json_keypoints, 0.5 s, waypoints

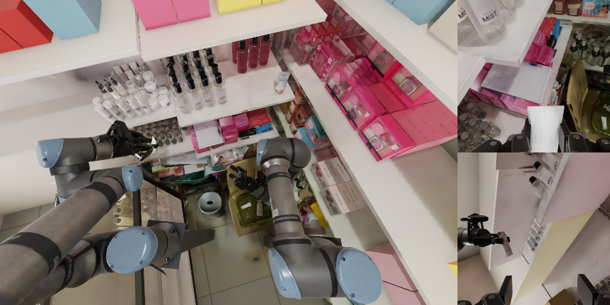R 358 64 -209, 34 76 55, 84 2 -54, 69. L 370 374 44, 51 -44 -74, -76 -64 -14, 29. Camera 76 2 650, 41 9 -91, 9 -99 -6
{"right": {"points": [317.0, -27.1, -275.3, 320.4, 63.2, -184.7, 394.8, 65.3, -233.1]}, "left": {"points": [309.3, 427.0, 132.2, 351.5, 358.2, 40.1, 388.8, 389.3, 47.0]}}

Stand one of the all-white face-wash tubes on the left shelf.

{"right": {"points": [289.6, -78.5, -389.7, 367.2, -14.7, -310.4, 390.5, 0.0, -395.2]}, "left": {"points": [277.6, 569.9, 146.9, 377.3, 561.2, 80.0, 379.2, 580.9, 83.3]}}
